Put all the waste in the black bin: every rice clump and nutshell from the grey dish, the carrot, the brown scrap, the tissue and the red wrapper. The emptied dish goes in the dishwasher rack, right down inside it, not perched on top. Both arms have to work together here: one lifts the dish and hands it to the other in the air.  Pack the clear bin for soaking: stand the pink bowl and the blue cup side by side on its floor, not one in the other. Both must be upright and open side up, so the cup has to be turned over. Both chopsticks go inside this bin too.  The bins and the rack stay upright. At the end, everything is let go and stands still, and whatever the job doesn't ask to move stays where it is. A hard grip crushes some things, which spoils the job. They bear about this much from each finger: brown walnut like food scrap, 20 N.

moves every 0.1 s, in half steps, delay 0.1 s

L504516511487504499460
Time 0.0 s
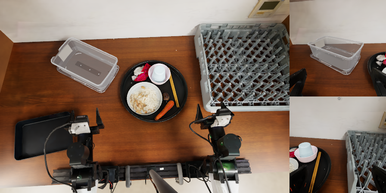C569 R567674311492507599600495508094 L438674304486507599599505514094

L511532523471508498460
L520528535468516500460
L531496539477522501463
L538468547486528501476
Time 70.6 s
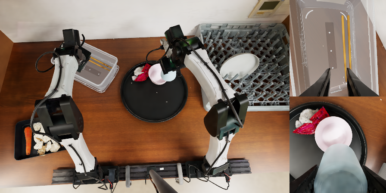C569 R534679354491596528595500531063 L427688366484588544557472577025

R647450452510540503490 L621466409498580527500
R646448455512538502490 L628474427499586530500
R646446457512538502490 L637486443499592530500
R632452463511534500490 L650500466499598530500
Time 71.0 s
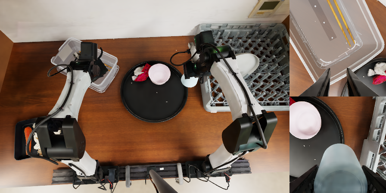C569 R558675346497596529600500509063 L450685352492588546588484545025

R616460467508528499490 L654510482498598533500
R582468474506518500490 L660514497500600532500
R558472479506512500490 L665524508502598532500
R531472486506504500490 L670526521504598531500
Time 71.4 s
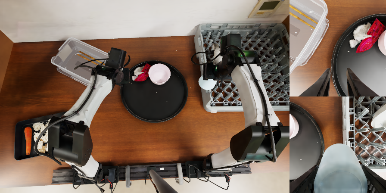C569 R574674343502596529600500494063 L478689349503590544600500492025

R515470490508500499490 L673518524509596529500
R510470492508498499490 L672510520511594528500
R508470493508498499490 L666510511510592526500
R508470493509500501490 L638510501510580524500
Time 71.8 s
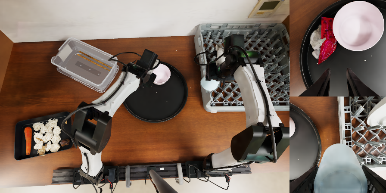C569 R575674342502596529600500494063 L508694351512590542582514445025

R508470493509500501490 L612510494508568520500
R506474493506500500490 L572502491506550515500
R503486497 L545496493504536511500
R500496500 L523492497504520505500
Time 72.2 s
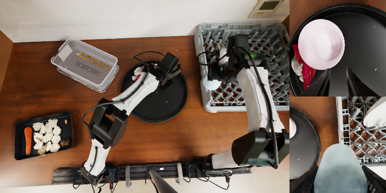C569 R576671341503595532600499494063 L522697348515591538560523423025

L512492504503510501500
R501496502 L509494505
R501496502 L509494507
R501496502 L509494505
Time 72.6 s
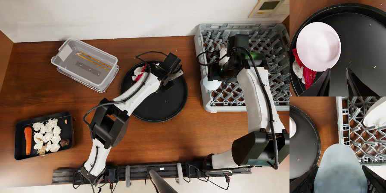C569 R576671341503595532600499494063 L522697348515591538556524421025

R501496504 L509494505
R501496504 L508496503
R500496504 L505496502
R499496503
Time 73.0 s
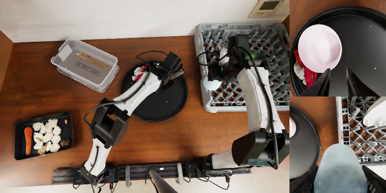C569 R576671341503595532600499494063 L523696349516591539556524421025

R500496504
R500496504
R499496503
hold
hold
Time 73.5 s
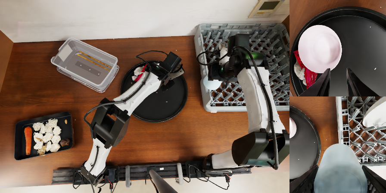C569 R576670341503595532600499494063 L523696349516591539556524421025

hold
L504530505496500501500
L508562510495502504500
L516582517495502504500
L520584524
L522564528501502497500
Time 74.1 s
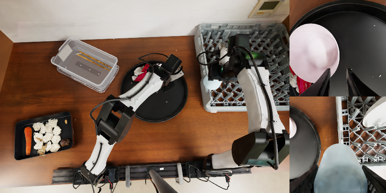C569 R576670341503595532600499494063 L525708351514592536555523420025

L523546530505502496500
L517522526507502495500
L513508521504502494500
L505500513
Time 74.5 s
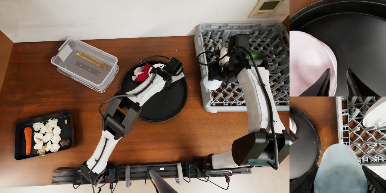C569 R576670341503595532600499494063 L528715355515591538555524420025

L504496509
L502498506
L502498506
L502498506
L502498506
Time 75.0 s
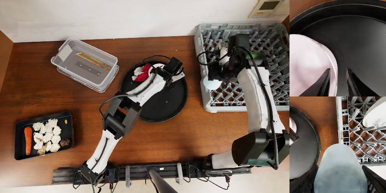C569 R576670341503595532600499494063 L528714356516591538554524420025

L501498504
hold
hold
hold
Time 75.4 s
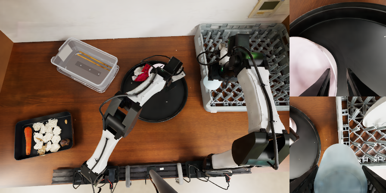C569 R576670341503595532600499494063 L529714356517591538554524419025

hold
L496500501503498501474
L498500501503498501474
L496502500501498502493
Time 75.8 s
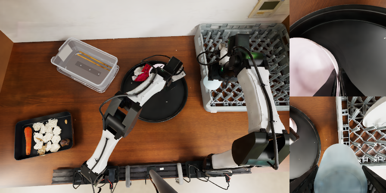C569 R576670341503595532600499494063 L529713357518590540555524420004

L493506494
L493506494
L494504496
L501462504504500499497
L508420514510500494497
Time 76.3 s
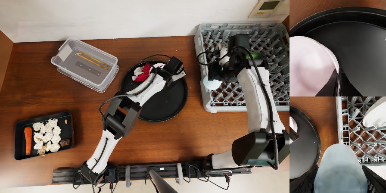C569 R576670341503595532600499494063 L529714356518590539555524420003

L496372506512498491497
L482330498513496490497
L442314491513488490497
L410316491515480490497
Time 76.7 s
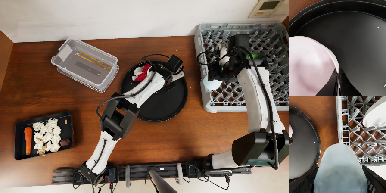C569 R576670341503595532600499494063 L524703352514592535554523419003

L370358487512470491497
L344414480505464496497
L334450482502458499497
L333456487504456499497
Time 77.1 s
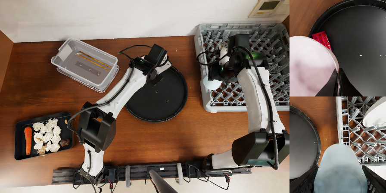C569 R576670341503595532600499494063 L501687350510591540568523430003

L334450495506452498497
L335444501510450498497
R490510485503502507490 L333452523510448498497
R477518470505506513490 L332462537511446500497
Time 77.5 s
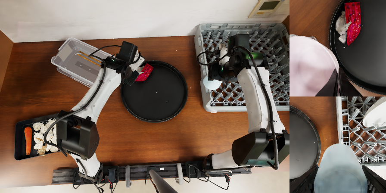C569 R576670341503594533600499494063 L473683351499591541584523450003

R447532463513514533490 L333470568513448499497
R421536465521522552490 L339472594515450500497
R389538480525524574490 L352476626522456500497
R366540489524522592490 L360488635522462500497
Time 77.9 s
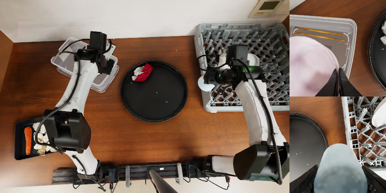C569 R568674340489587549597520487063 L445680365487589544594525477003

R354538496515514604490 L375502625518470502497
R347538494507506609490 L383508611516474502497
R346530497496494609490 L411540563503480501497
R348526492486482607490 L434568524491484499497
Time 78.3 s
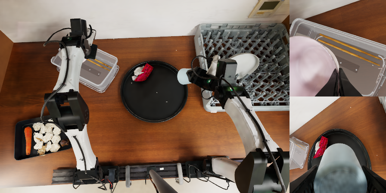C569 R547676347454559566574566493063 L425686383480586547596526493003

R354528496477470599490 L465582503487490499497
R356540490468458592490 L483582505488494498497
R357532488463446581490 L491578506491496499497
R360520483464434572490 L494582502491496499497
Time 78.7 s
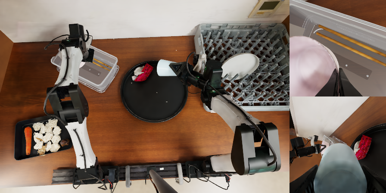C569 R525675354422526557536593506063 L421700383480590538597524493003

R370496472468430560490 L495576498491496499497
R384468462472428550490 L495570493493496498497
R415470450475440534490 L494546500500496500497
R443484448475452519490 L492526507504496500497
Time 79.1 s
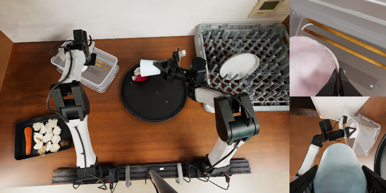C569 R506671353404503526505600507063 L421711383481591536597523493003

R470502458478468509490 L492512507
R485506474486480503490 L494510500
R491510484492488501490 L493512498
R493510488496492500490 L493512498
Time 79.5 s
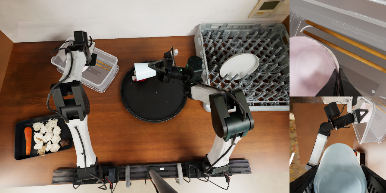C569 R503670349401501515501600500063 L421711384480591537597524493003

R494512491496496500490 L493512498
R493512492 L493512498
R493512494 L495510498
R496508495 L497508497
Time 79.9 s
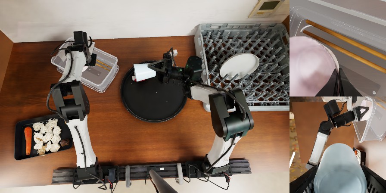C569 R502670348401501514501600498063 L420712384480591537597524494003

R499506496 L497504499
hold
hold
hold
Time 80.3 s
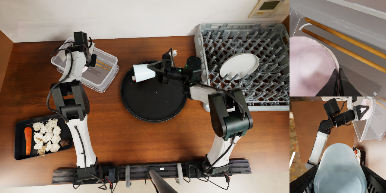C569 R502671348401501513501600498063 L420712384480591537597523495003

hold
hold
hold
hold
R502504499
R502504499
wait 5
L500500500500500500529
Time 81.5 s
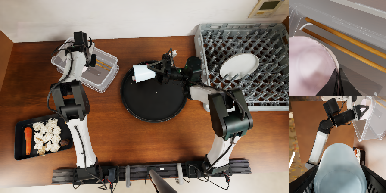C569 R502671348401501513501600498063 L420712384480591537597524495003

L500500500500500500529
L502500499500500500518
hold
hold
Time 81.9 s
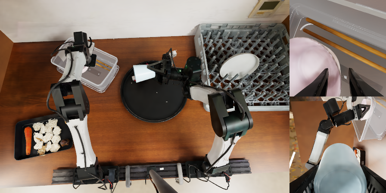C569 R502671348401501513501600498063 L420712384479591537597524495031

hold
L501462508507500502500
L498420518513500501500
L498378512516500502500
L497334508520500503500
L507334474519498499500
L515340445519496494500
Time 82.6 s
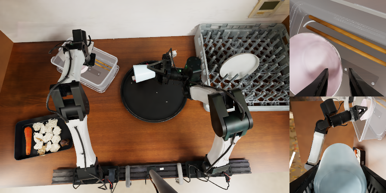C569 R502671348401501513501600498063 L420704381480591535597524495031

L530372430523490482500
L542414432526486474500
L555448437529484465500
L567464435529484458500
